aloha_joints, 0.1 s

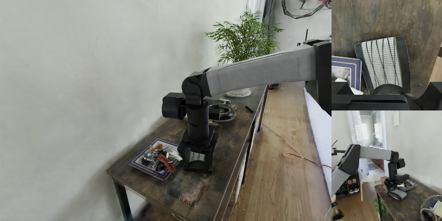R joints 9 138 123 -76 7 91, 454 95 27, 0 -13 -99, -99 -15 2, 51. Camera 299 437 393, 53 -73 -43, -83 -56 -7
[0.160, 2.403, 2.146, -1.331, 0.128, 1.583, 0.69]

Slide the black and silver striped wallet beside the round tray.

[0.098, 2.404, 2.127, -1.317, 0.250, 1.454, 0.69]
